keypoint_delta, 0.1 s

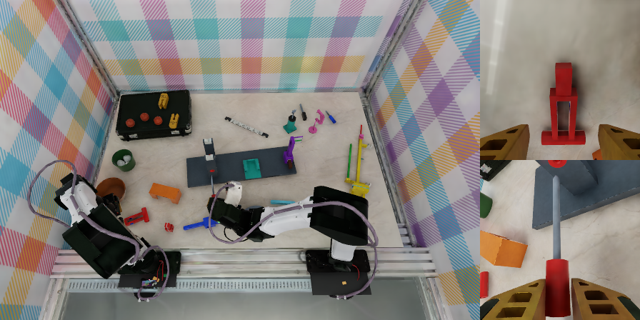R -96 889 350, -52 56 64, 79 60 11, 16. L -414 901 296, 13 99 5, -38 0 92, 48. Camera 960, -1 87 50, 100 1 0

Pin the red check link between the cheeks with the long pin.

R500500500513510502488491498 L501507501499499505503500497
